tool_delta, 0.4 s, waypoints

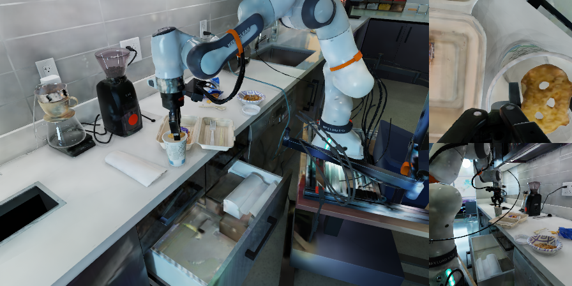R -131 506 814, 3 100 0, 5 0 -100, 41. Camera 630, 0 56 83, 100 0 0

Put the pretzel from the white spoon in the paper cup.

R491498516499497500505
